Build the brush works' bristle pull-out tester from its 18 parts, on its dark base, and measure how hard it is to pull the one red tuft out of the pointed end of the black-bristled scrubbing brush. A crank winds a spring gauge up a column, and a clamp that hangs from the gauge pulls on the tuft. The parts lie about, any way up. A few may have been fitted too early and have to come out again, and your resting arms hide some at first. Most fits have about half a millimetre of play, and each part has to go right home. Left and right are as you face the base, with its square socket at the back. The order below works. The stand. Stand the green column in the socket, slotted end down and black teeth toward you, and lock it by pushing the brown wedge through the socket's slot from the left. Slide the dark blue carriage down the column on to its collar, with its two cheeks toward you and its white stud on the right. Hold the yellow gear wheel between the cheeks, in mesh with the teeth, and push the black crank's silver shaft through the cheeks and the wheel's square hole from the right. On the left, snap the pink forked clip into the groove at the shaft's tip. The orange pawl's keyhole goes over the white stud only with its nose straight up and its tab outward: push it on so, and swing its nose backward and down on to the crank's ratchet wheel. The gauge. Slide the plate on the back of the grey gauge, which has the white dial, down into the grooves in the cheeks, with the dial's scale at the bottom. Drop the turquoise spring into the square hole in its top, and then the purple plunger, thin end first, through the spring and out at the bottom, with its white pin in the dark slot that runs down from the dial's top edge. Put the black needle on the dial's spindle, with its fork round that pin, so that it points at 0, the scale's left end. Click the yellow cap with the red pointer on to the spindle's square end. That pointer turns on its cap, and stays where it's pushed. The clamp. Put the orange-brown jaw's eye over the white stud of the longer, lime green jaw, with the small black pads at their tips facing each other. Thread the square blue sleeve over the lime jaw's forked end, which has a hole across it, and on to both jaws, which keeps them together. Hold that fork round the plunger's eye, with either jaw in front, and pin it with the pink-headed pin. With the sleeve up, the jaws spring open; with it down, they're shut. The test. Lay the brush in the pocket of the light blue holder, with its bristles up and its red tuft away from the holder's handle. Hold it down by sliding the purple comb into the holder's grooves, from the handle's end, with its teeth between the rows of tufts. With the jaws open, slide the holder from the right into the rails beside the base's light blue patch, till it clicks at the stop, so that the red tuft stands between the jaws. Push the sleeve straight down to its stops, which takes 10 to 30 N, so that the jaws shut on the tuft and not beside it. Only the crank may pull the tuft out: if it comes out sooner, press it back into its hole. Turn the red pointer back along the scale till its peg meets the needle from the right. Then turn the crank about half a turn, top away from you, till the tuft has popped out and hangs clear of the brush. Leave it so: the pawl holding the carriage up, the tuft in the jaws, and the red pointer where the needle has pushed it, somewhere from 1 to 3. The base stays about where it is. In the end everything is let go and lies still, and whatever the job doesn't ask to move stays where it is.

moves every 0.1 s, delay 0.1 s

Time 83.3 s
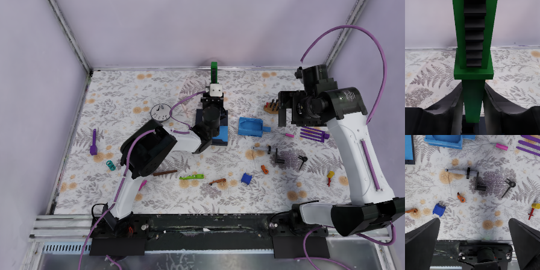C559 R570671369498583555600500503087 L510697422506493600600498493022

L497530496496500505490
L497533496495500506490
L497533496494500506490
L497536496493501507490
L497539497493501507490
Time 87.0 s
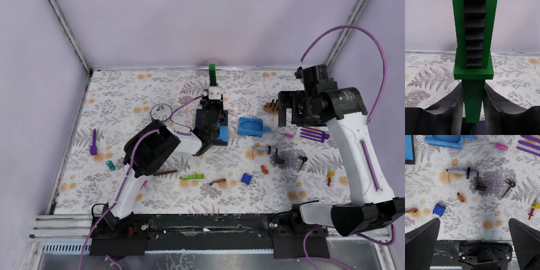C559 R570671369498583555600500503087 L510697421505488599600494494022

L500504499497500503490
L500504500
L500503500
L500503500
L500503500
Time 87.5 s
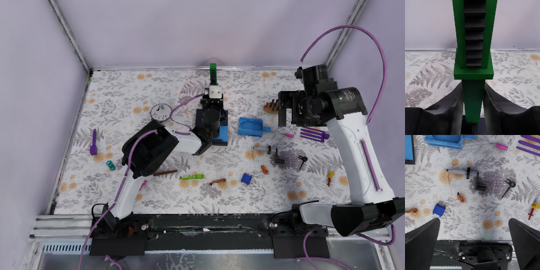C559 R570671369498583555600500503087 L510697421505491599600496494022

L500503500
L500503500
L500503500
L500503500
L500503500
L500503500
L500503500
L500502500
L500503500
L500502500
L500502500
L500502500
L500502500
L500502500
L500502500
L500502500
L500502500
L499499500
L498496500500499501490
L499496500
L498496500
L498496500
L498496500
L498496500
L498496500
L498496500
L498496500
L498496500
L498496500
L499496501
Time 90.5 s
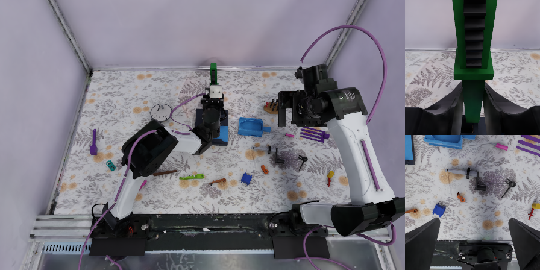C559 R570671369498583555600500503087 L510697421506491599600497494022

L499497501
L499498501
L498497501
L499498501
L499497501
L499498501
L499498501
L499497500
L500498500
L500498500
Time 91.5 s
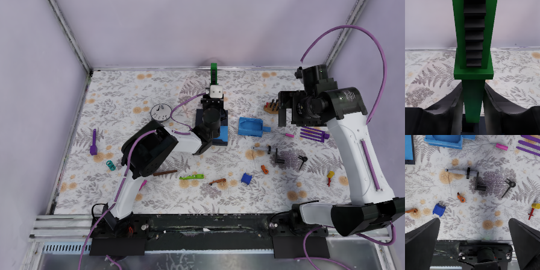C559 R570671369498583555600500503087 L510697421505492600600498495022

L500498500
L500498500
L501498500
L500498500
L500498500
L500498500
L501498500
L501498500
L499496500497500501490
L498493500495500504490
L499493500495500504490
L500494499496501502490
L502493500
L502493500
L503493500
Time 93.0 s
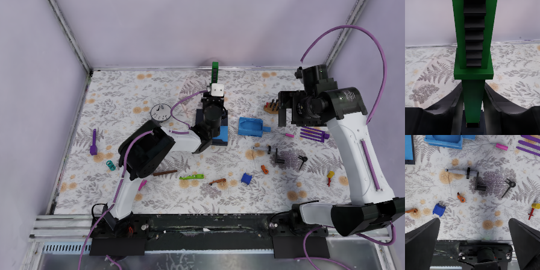C559 R570671369498583555600500503087 L509697420505497600600503495022

L503493500
L503493500
L503493501
L503493501501501497490
L503493501501501497490
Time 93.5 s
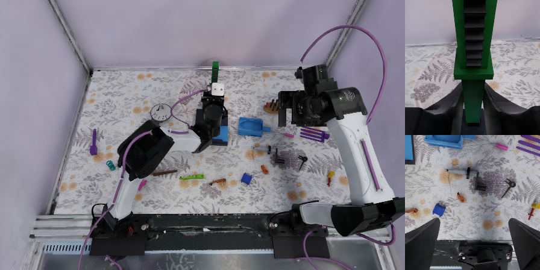C559 R570671369498583555600500503087 L509697420505498600600504495022

L503493500502501497490
L502493500502501497490
L502494500502501497490
L501493501502500497490
L501494501502500498490
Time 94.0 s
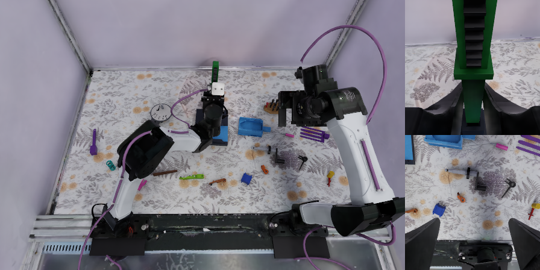C559 R570671369498583555600500503087 L509697420505499600600503495022

L501494501
L501494501
L501494500
L501494501
L501494501
L501494500
L501494500
L501495500
L501496500
L500497500
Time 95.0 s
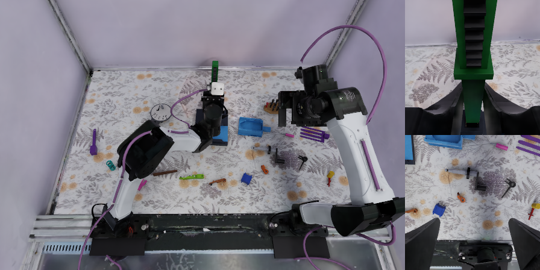C559 R570671369498583555600500503087 L509696421505498600600502495022

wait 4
L500503501
L499505501500500500490
L500505501
L500506501
L499507501
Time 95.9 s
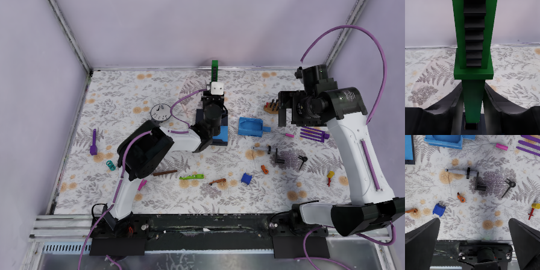C559 R570671369498583555600500503087 L509695421505496600600501495022

L499508501
L499508501
L499508501
L499508501
L499508501
L499508500
L499508500
L499508500
L499508500
L499508500
L499508500
L499506500
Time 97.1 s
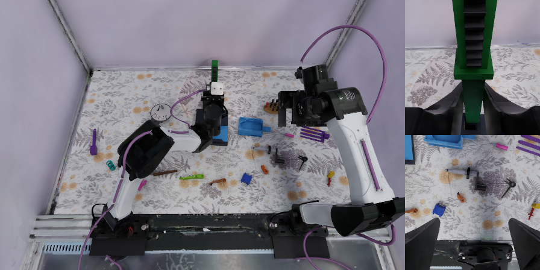C559 R570671369498583555600500503087 L509695421505496600600500495022

L499504500
L499502500
L499502500
L499502500
L499502500
L499502500
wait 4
L499501500
L498501499
L498501499
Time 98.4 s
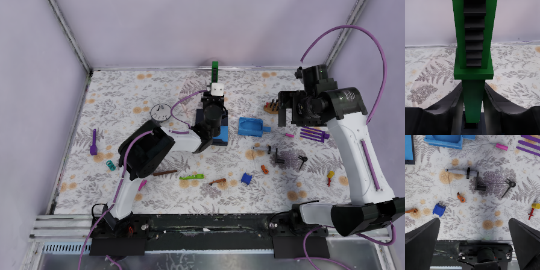C559 R570671369498583555600500503087 L509697421505497600600501495022

hold
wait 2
L499501500
L499502500
L499503500
L499505500
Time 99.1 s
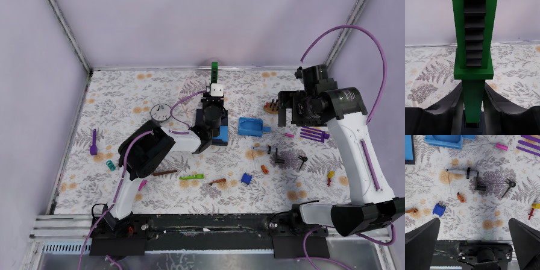C559 R570671369498583555600500503087 L509697420505496600600501495022

L500508501
L500511502
L500511502
L500514501
L501517501
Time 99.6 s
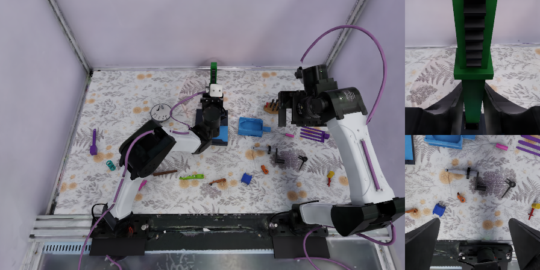C559 R570671369498583555600500503087 L509697421505495600600500495022

L501518500
L501521500497500502490
L501524499497501502490
L501525499496501502490
L501528499496501503490
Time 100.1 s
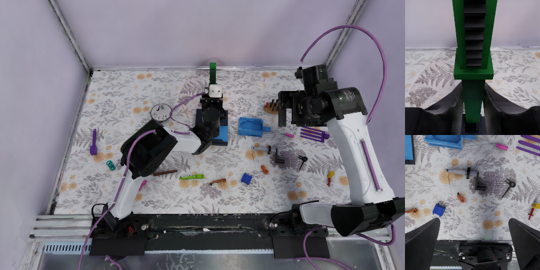C559 R570671369498583555600500503087 L508697421504492600600498496022

L502531499495501504490
L502532499494501504490
L502535498493501505490
L502538498493501506490
L501538498492501506490
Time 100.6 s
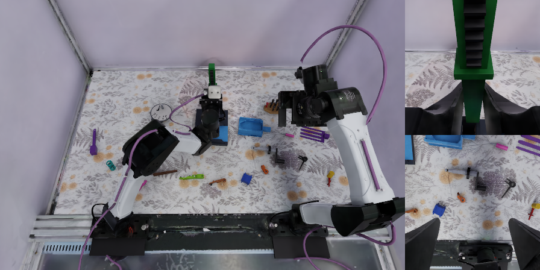C559 R570671369498583555600500503087 L509697421504489599600495496022

L501541498492501507490
L500500500500500500490
hold
hold
hold
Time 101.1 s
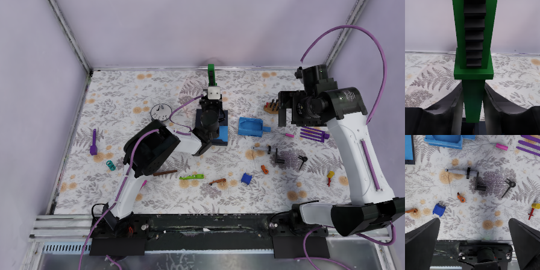C559 R570671369498583555600500503087 L509697421503487599600494496022

L500499500502500498490
L499497501504500496490
L500497500499500501490
L502497498494501506490
L502497498493501507490
L502498498494501506490
L502500499495500504490
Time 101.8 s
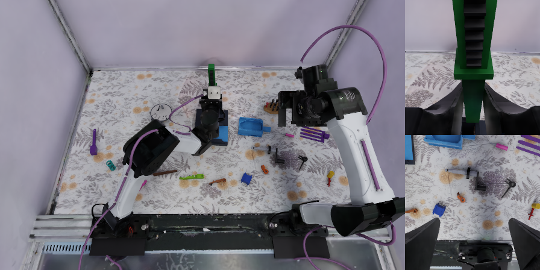C559 R570671369498583555600500503087 L509697421504489599600495495022

L502502499497500503490
L502502499497500503490
L502502499497500503490
L502502499497500503490
L502502499497500503490
L502502499497500503490
L502502499497500503490
L502502499497500503490
L501502499497500502490
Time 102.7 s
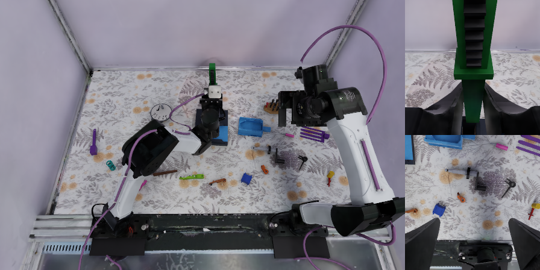C559 R570671369498583555600500503087 L509697422504490599600497495022

L501502498
L501502498
L501502499
hold
hold
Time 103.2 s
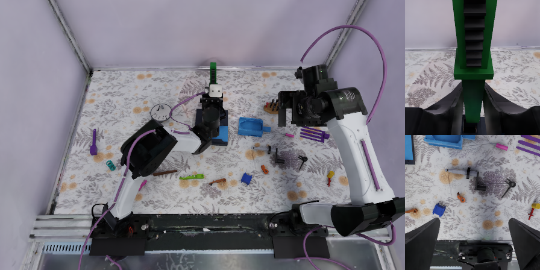C559 R570671369498583555600500503087 L509697421505492600600498495022

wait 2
L501498499499500502490
L501495498497500504490
L501496498497500504490
L500496498498500503490
L501496499
L501495499
L501495499
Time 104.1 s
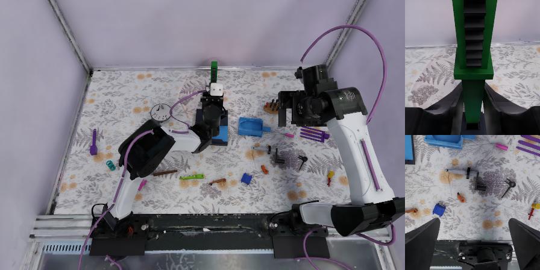C559 R570671369498583555600500503087 L509697421505496600600501495022

L501495499
L501495499
L501495500
L501495500
L501495500
L501496500
L501496500
L501496500
L501496500
L500496500
L500496500
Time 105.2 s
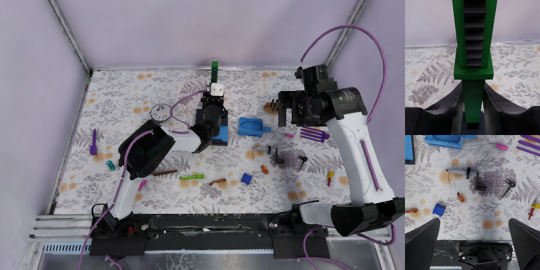C559 R570671369498583555600500503087 L509697421505496600600502495022

L500496500
L500496500
L500496501
L500496500
L500496500
L500496500
L500496501
L500496500
L500496501
L500496500
L500496500
L500496500
L500497500
L501494500
L502491501
L502492501
L502492501
L502493500
L501495500
L501495500
L501496500
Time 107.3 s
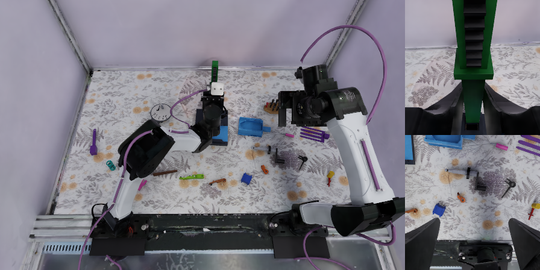C559 R570671369498583555600500503087 L509696421505496600600502495022

L501497501
hold
hold
hold
hold
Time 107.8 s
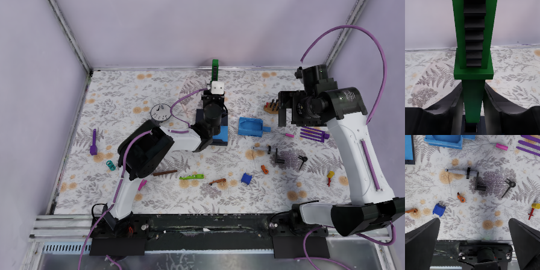C559 R570671369498583555600500503087 L509694421505495600600501495022

L499504499
L498507499
L498510498
L498511498
L498511498
L498511498
L497511498
L497512498
L497512499
L498511499
L499509500
L500508501
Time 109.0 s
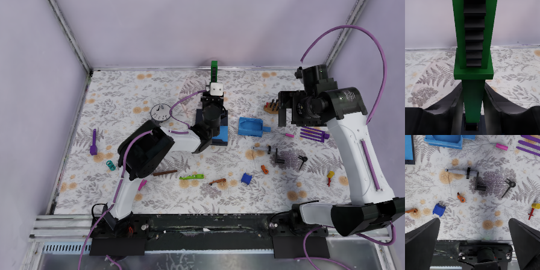C559 R570671369498583555600500503087 L509695421505494600600500495022

L500509501
L500509501
L500508501
L500507501
L500504500
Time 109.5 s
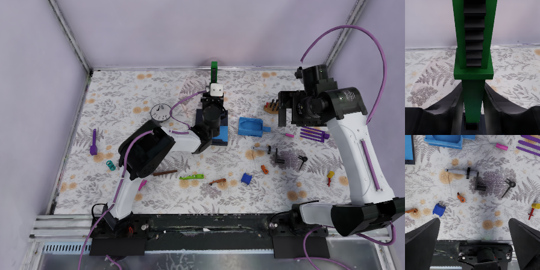C559 R570671369498583555600500503087 L509696421505495600600501495022

L500502500
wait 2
L500502501
L499504502
L499505502
L500505501
L501508500
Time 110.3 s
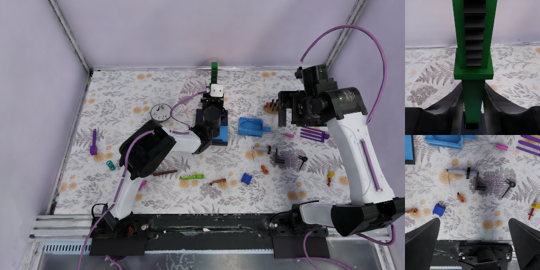C559 R570671369498583555600500503087 L509697421505495600600501495022

L501511499
L501512498
L501515499
L501518499
L500519500
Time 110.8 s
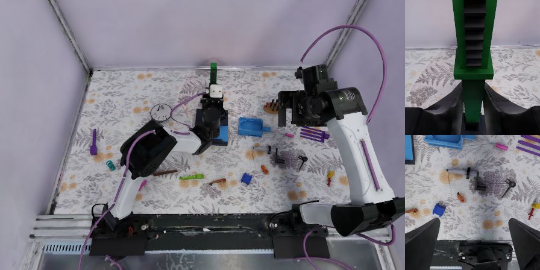C559 R570671369498583555600500503087 L509697421504493600600499496022

L500522499498501502490
L500525499497501503490
L501526499496501503490
L501529499495502504490
L502532499495502505490
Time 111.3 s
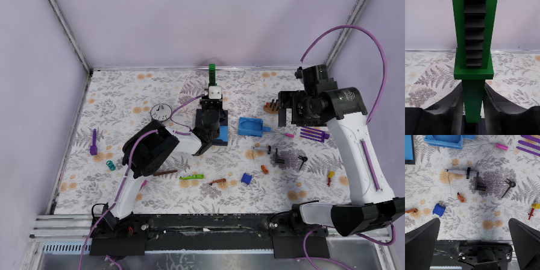C559 R570671369498583555600500503087 L508697421503489599600497497022

L501533499494502505490
L502536498494502506490
L501539498493502507490
L502540498492502507490
L500500500500500500490
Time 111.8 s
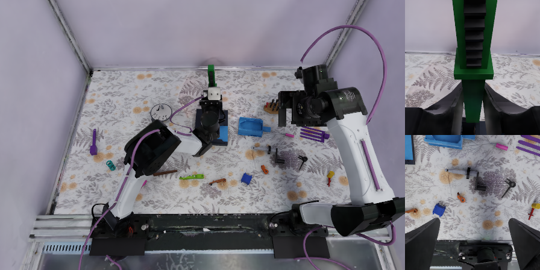C559 R570671369498583555600500503087 L508697421502486599600494497022

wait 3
L500499500502500498490
L499497500505499496490
L501497500499500501490
L503496499493502506490
L503497499492502507490
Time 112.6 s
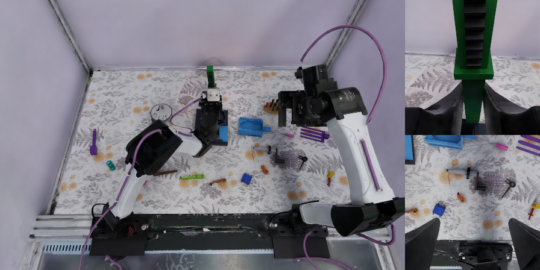C559 R570671369498583555600500503087 L508697421502484599600492497022

L502497499493502507490
L502500500495501504490
L502502500497501502490
L502502500497501502490
L502501500497501502490
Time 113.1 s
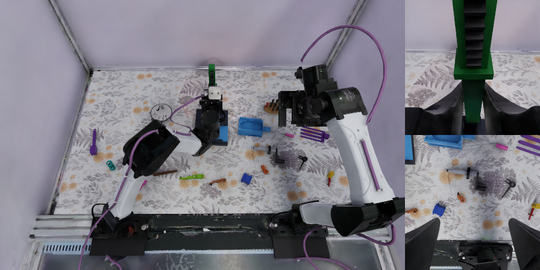C559 R570671369498583555600500503087 L508697421503489599600496497022

L502501500497501502490
L502501500497501502490
L502501500497501502490
L502501500497501502490
L502501500497501502490
L502501500498501502490
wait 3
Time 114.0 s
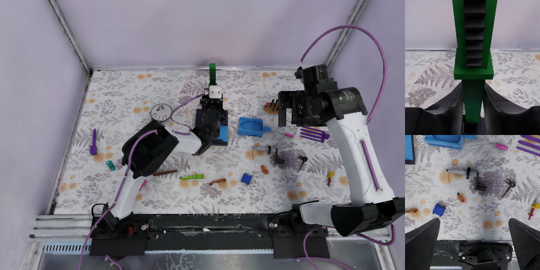C559 R570671369498583555600500503087 L509697421503491600600497497022

hold
hold
L501498499497501503490
L502495499494502505490
L502496499494501505490
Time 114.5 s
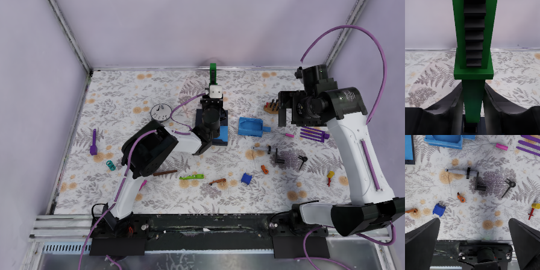C559 R570671369498583555600500503087 L509697421504492600600499496022

L501496500496500503490
L500495501
L500495500
L499495500
L499495500
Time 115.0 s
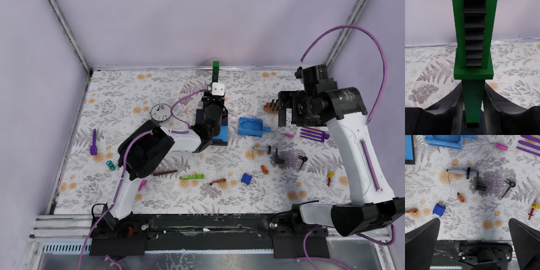C559 R570671369498583555600500503087 L509697421505498600600503495022

L499495500
L499495500
L500495500
L500495500
L500495500
L500495500
L500495500
L500495500
L500496500
L500496500
L500496500
L500496500
L500496500
L500496500
L500496500
L500496500
L500496500
L500496500
L500496500
L500496501
L500496501
L500496501
L500496501
L500494501502500498490
L499492501503500498490
L499492501503500498490
L499493501503500498490
L499495501
L499497501
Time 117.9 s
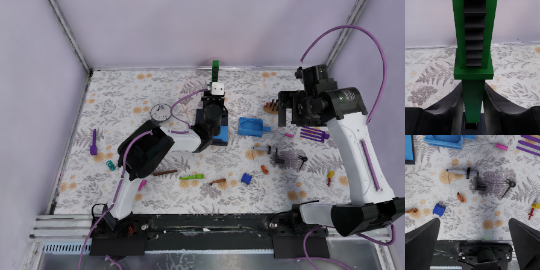C559 R570671369498583555600500503087 L510696421505496600600501495022

L498498501
L498499501
hold
hold
hold
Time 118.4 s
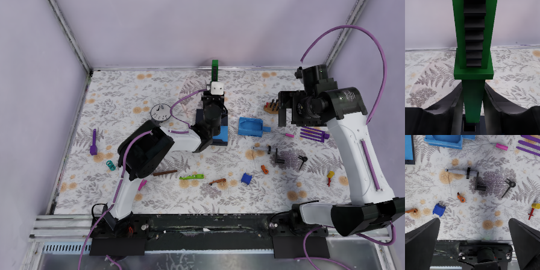C559 R570671369498583555600500503087 L510694421505495600600500495022

L500503500
L500503499
L500503499
L500503500
L500503500
